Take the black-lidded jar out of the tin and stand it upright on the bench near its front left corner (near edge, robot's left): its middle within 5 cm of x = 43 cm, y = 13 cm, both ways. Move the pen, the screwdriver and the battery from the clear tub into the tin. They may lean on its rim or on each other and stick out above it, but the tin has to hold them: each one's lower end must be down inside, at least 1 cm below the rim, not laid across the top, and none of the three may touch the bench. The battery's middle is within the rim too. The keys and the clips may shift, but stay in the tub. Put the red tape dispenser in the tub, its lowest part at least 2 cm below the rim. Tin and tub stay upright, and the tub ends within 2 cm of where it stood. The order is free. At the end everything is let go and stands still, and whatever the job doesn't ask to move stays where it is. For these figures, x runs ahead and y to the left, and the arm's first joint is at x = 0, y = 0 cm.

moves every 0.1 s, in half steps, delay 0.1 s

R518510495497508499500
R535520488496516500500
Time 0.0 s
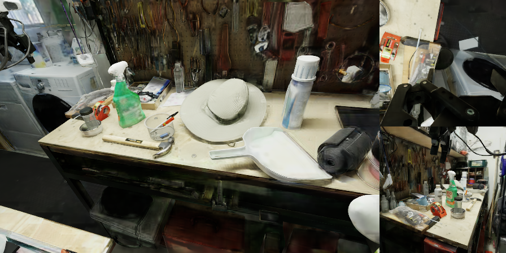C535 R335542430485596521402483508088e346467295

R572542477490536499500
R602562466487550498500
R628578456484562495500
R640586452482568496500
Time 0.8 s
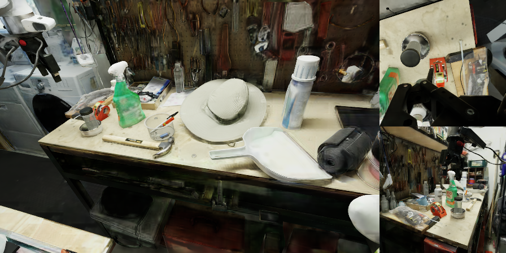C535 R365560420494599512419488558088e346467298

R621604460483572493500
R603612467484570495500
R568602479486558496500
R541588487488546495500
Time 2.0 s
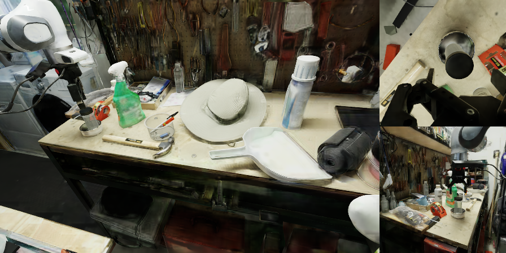C535 R386584413499600499458500591088e351467310

R504496498
hold
hold
hold
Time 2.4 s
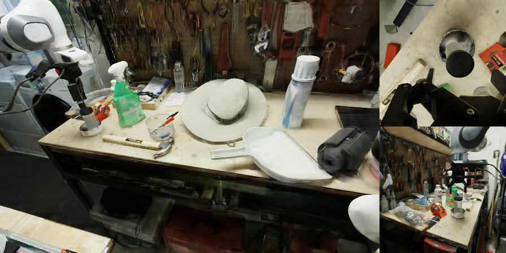C535 R387583413500600499459501591088e351467310

hold
hold
hold
R498502496
R498502496
R498502496
R498502496
R498502496
R498502496
R498502496
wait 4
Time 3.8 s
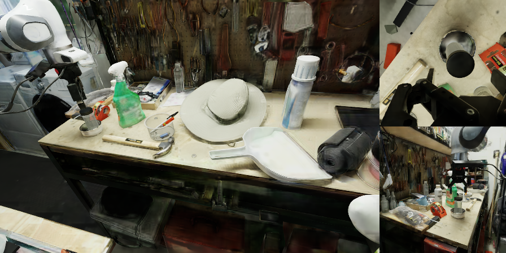C535 R387583413500600499459501591088e351467310

hold
R497516499
R496534500
R496550500
R498560505
R500564509
R502564512
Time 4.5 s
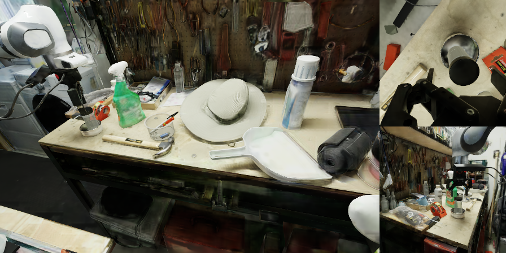C535 R386588411500600499458501591088e351467311

R503548514
R503532514
R505518513
R505510513
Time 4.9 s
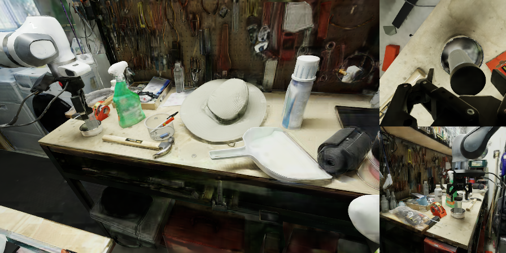C535 R385594412500600499458501591088e353468314

R504508512
R503506510
R502504508
R501500506
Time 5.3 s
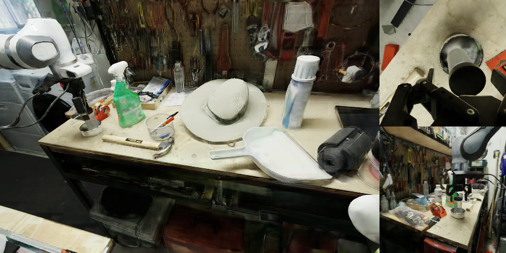C535 R386595412500600499458501591088e353468315

R500498504
R499498503
hold
hold
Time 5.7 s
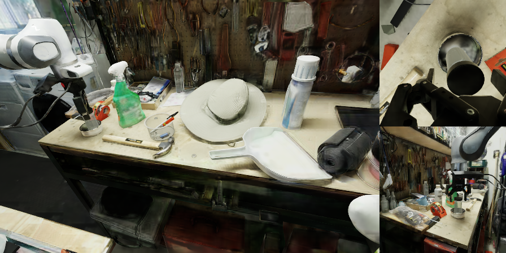C535 R386595413500600500458500591088e353468316

hold
hold
R499500498500500500460
R499498498500500500460
R499498498500500500460
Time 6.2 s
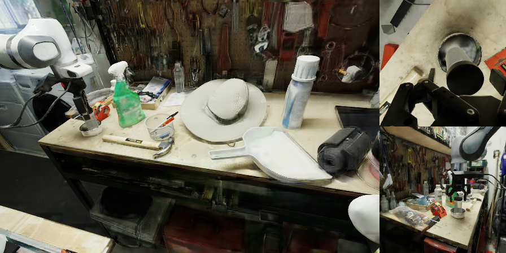C535 R386595413500600500458500591080e353468316

R499498498500500500460
R501498497500500500460
R501498497500500500460
R501476497500500500460
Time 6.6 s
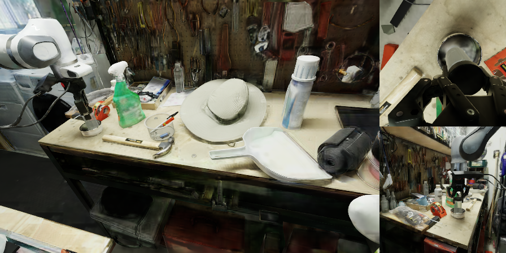C535 R386595413500600500458500591049e353468316

R501454497500500500460
R489408497500500500460
R479368495
R425382491
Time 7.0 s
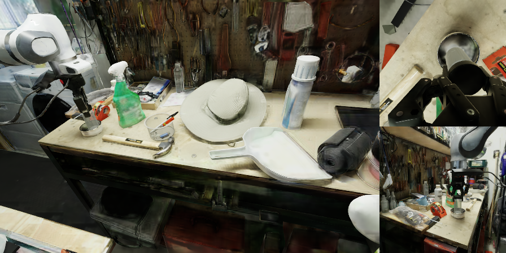C535 R386591414500600499458501591049e352468314

R374412486
R330456480
R310486475
R324524472
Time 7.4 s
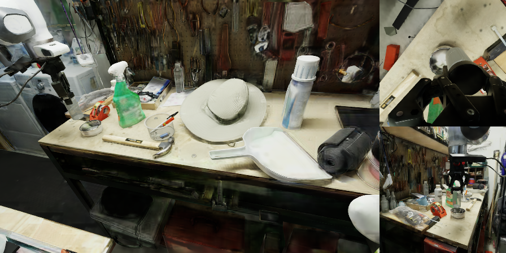C535 R370578415502600499458501591049e347467306

R345552470500502504490
R401566476503504505490
R445572486503504505490
R481552494504504507490
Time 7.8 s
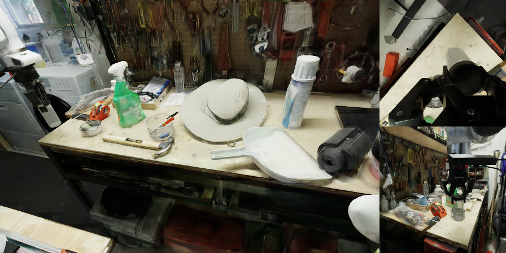C535 R347584411503600498457503590049e344467304

R494532501504504507490
R497514504506504506490
R498504505505504504490
R497500504505502504490
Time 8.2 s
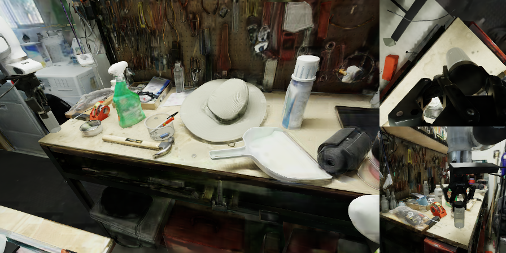C535 R346589410502600498458503591049e344467306

R499500503505502504490
R498500501505502504490
hold
R501516497
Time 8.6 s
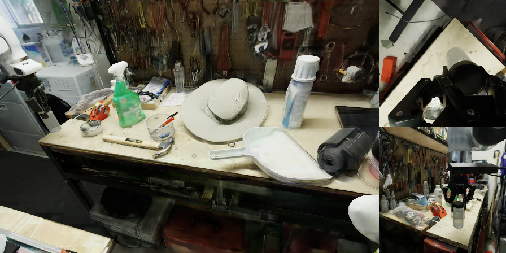C535 R346590411501600499460501591049e344467306

R501530497
R501536497
R499538498
R499528503
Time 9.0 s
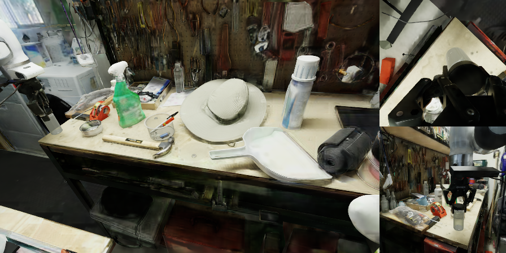C535 R346593411500600501460499592049e344467307

R498518505
R498510505
R498504505
R498504505
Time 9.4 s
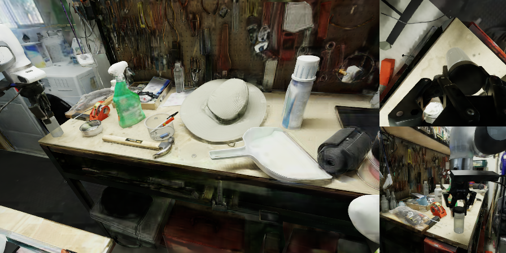C535 R346595410500600501460499592049e345467308

R500502504
R500502504
R503500505
R503500505
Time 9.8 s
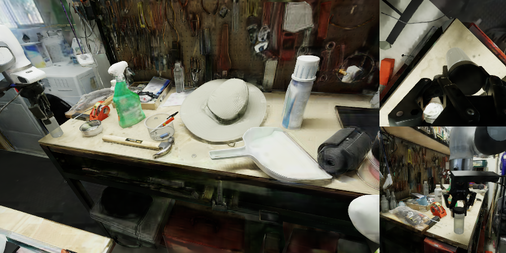C535 R345596410500600500459500591049e345467309

R503498505
R502498504
hold
hold
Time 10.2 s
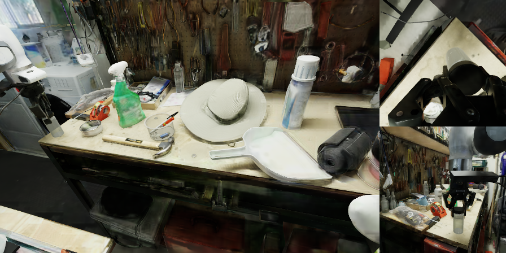C535 R346596411500600500459499591049e345467309

hold
hold
hold
R499500498498500501521
R499500498498500501521
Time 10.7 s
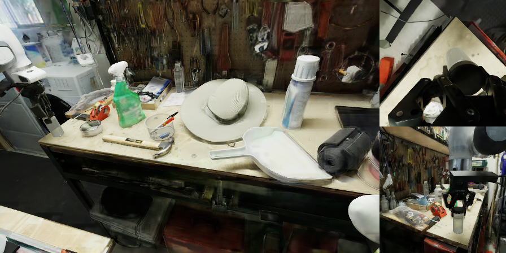C535 R346596411500600500458500591049e345467309

R499498498498500501521
R501498497498500501514
R500478496498500501506
R500458496
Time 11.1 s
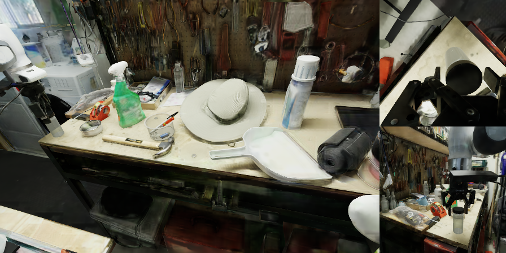C535 R346595412500600501458499591070e345467309

R505410493500506500500
R510370490503510501500
R557374471504516503500
R600396453506520506500
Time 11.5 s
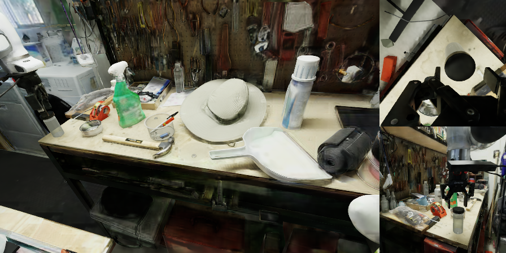C535 R347585412501600499460501592070e344467305

R636438436507520508500
R654470428507520508500
R656490423507518508500
R652498423507518508500
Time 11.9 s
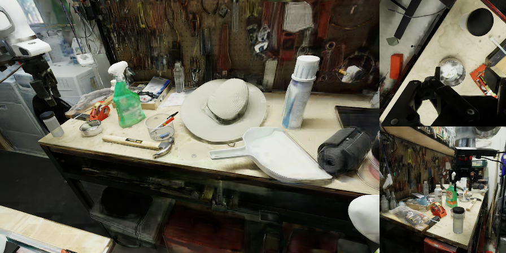C535 R369574406500600501470499595070e343467295

R649496427507516508500
R651496430506514506500
R654496435506514503500
R657496441506514503500
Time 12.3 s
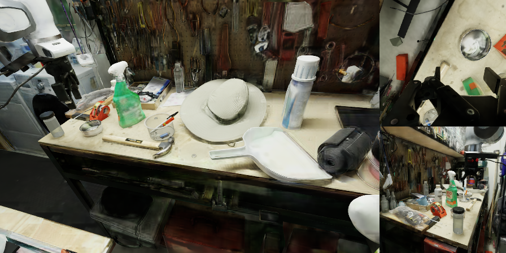C535 R394573396497600504480496598070e344467292

R661498454505516502500
R667502465505516502500
R674512481504516503500
R679518495504516503500
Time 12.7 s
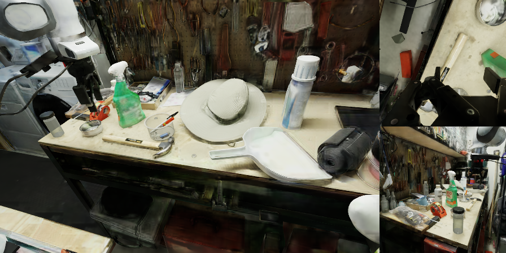C535 R418572387496600507489493599070e348467294

R682526518504518503500
R681532541505518504500
R677538568506518506500
R676544587506516506500
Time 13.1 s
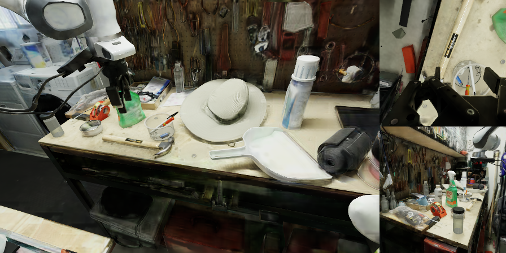C535 R443573385496600508499492600070e359468306

R669546595505516504500
R661546597505516504500
R630538585503512505500
R603530569503508505500
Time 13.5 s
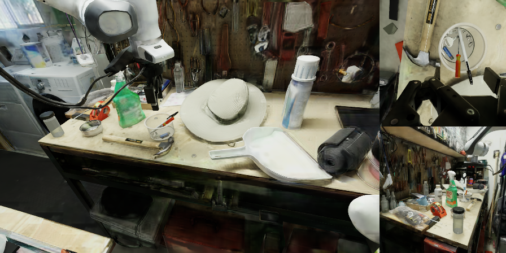C535 R467578396496599511508489599070e374475324

R564518547503504505500
R535508531
R513502520
R502498512
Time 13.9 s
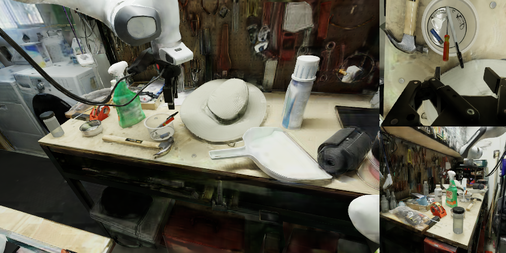C535 R477582402496599510511490599070e382482333

R497498511
R497500506
R497502504
R498504501
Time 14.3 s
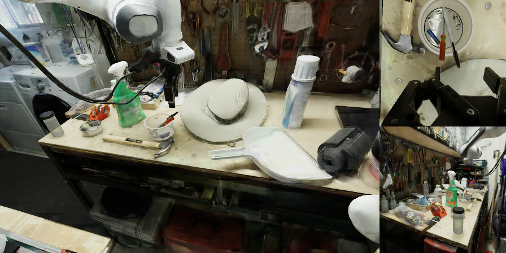C535 R477581403494599512511489599070e383482333

R498504501
hold
hold
hold
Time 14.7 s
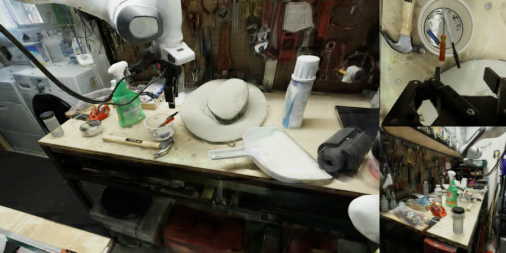C535 R477582403494599512511488599070e383483333

hold
hold
hold
hold
R500510500500492500460
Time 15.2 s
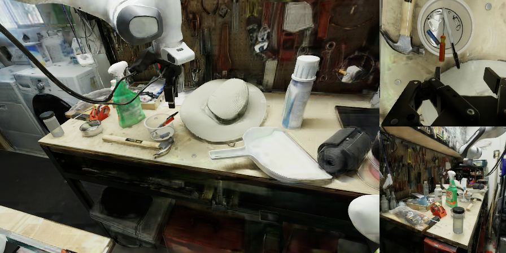C535 R477582403494599512511489599070e383483334

R498520501500482500460
R499532503500470500460
R498542505500464500465
R499544507500464500474
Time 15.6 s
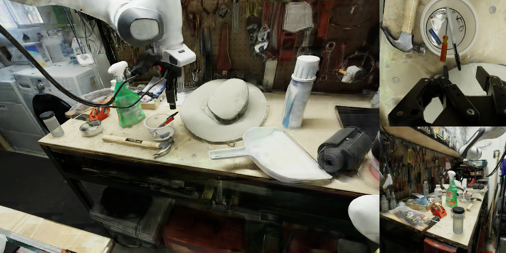C535 R477584403493599511501489599044e383483334

R500544509502466499483
R503544510502476499492
R506546511504486498500
R506546511504494498500
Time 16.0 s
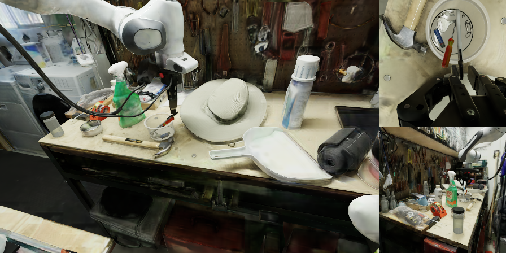C535 R475590403491599509486490599022e385485336

R506548511
R505534509
R504522507
R505510504
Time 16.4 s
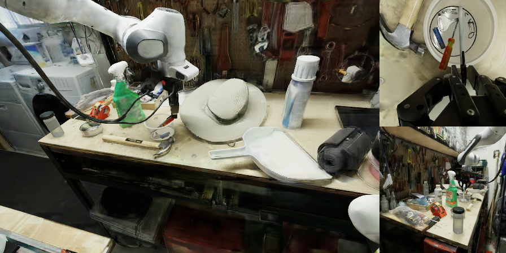C535 R475596404490599508485490598022e387487338

R505502504
R504502503
R504502503
hold
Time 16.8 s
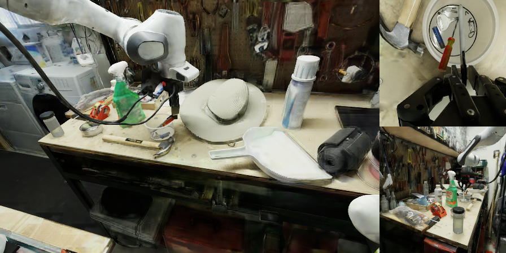C535 R476597405491599509484490598022e387488338

hold
R497502499
R495502498
R495500498
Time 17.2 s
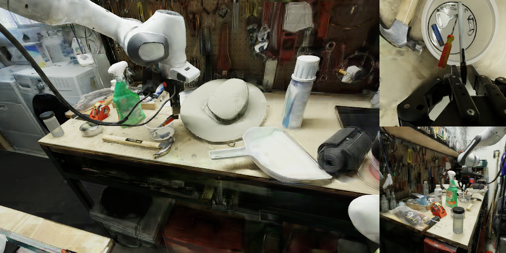C535 R477597405491599510484489598022e387488338

R495498498
R496496497
R496496497
R497496499
R497496499
R497496499
R497496499
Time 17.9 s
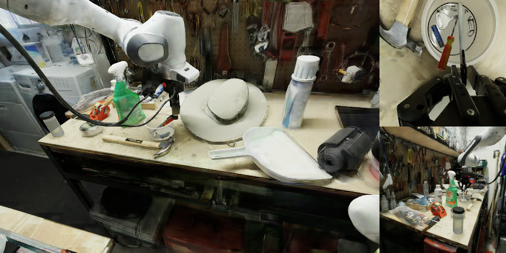C535 R476597405491599510484488598023e387488338

hold
hold
hold
hold
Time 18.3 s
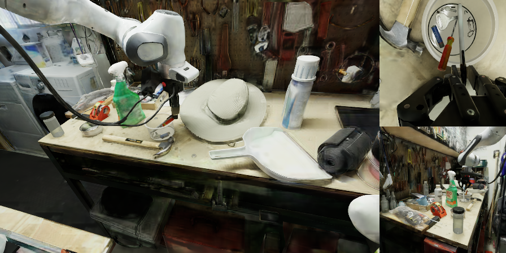C535 R476597405491599510484488598023e387487337

R500502500500500500477
R500500500500500500477
R502500499500500500480
R502500499500500500490
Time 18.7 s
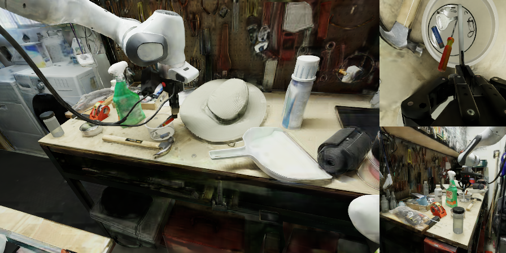C535 R476597405491599510484488598009e387487337

R510480501500500500491
R517462502500500500491
R519420501500500500492
R520384499
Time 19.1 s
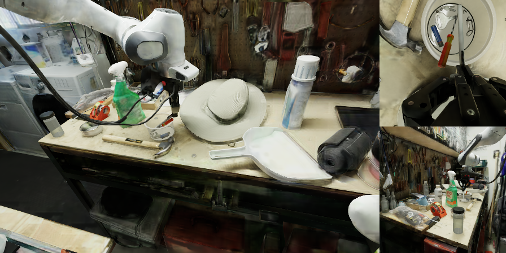C535 R476595405492599511484488598008e386486337

R485370481497510504491
R451370460497518506492
R400416433496534509491
R359462410495544512491
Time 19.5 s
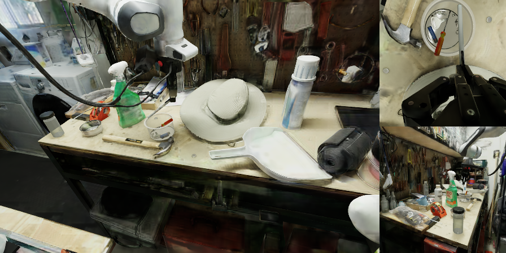C535 R475577405491599514488485598008e382481331

R325500399496550514491
R312518399497554511492
R303524420499556510491
R300526440500558509492
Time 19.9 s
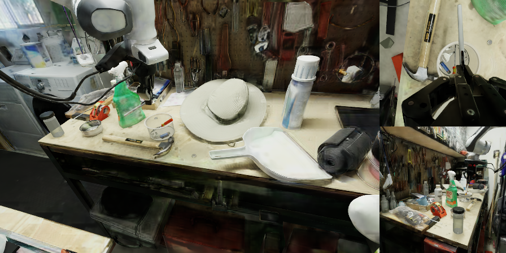C535 R453576394487598516513485598008e369472318

R301528476502558508491
R306530502501558506492
R318530525501556506492
R330530544504556507491
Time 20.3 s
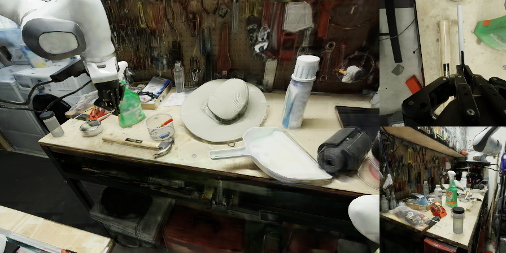C535 R423582391486597520539487591008e355467303

R368522542504548507492
R402516537503540505492
R451502522502526504491
R483494516503518501492
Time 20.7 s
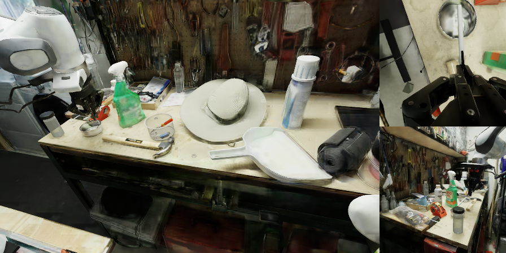C535 R402587396487596523557488582008e348467297

R501488511503512501492
R508486511503510501491
R508486511503508501491
R508486511503508501491
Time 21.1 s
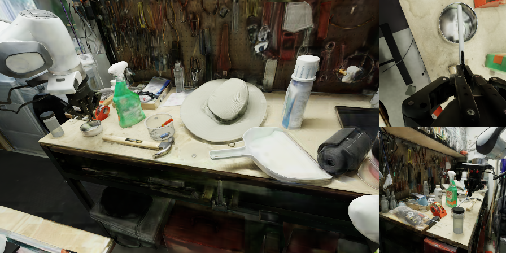C535 R400588397487596524560488579008e347467297

R507486510
R505490509
R504492507
R503496505
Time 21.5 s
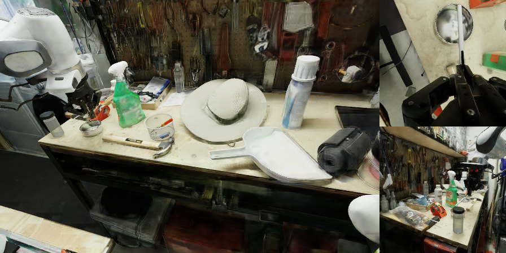C535 R400586398488596526562487577008e347467296

R502498504
hold
hold
hold
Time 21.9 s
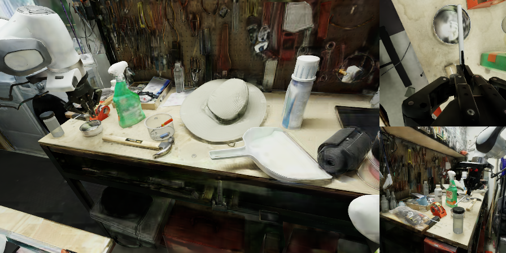C535 R401586398488596526562486577008e347467296

hold
hold
hold
hold
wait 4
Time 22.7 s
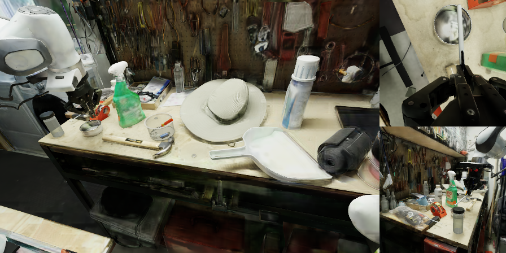C535 R400586398488596526562487577008e347467296

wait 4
R500524500
R500548500
R498564501
R499572503
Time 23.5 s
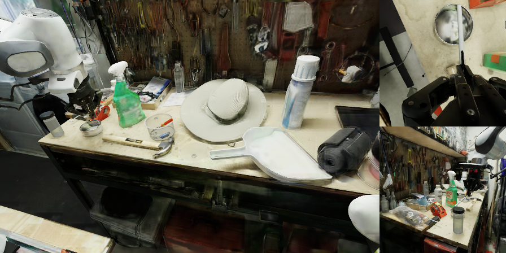C535 R400588398487596525563489577008e348467298

R496566505
R494554506502496495491
R493544508502496495491
R491538509503498494491
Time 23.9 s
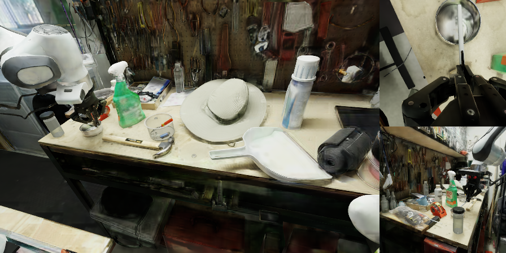C535 R400597399486596524563490577008e352467304

R494526506504498495491
R496518502504498495491
R499510498504498495491
R500506500504498495491
